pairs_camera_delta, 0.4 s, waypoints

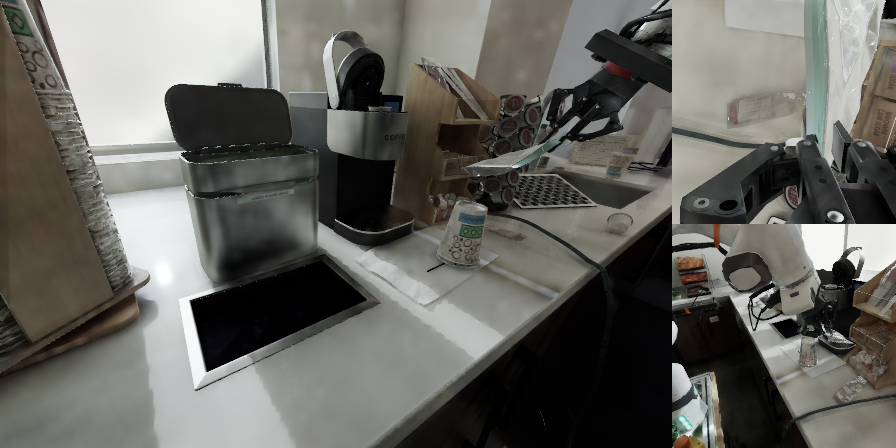R 441 -165 557, -34 64 69, -54 -73 41, 18. Camera 313, 3 -91 -42

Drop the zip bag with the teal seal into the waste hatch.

position x=-143 y=+32 z=-97 rotation rx=-4.0 ry=+3.3 rz=-3.2 grip=-17
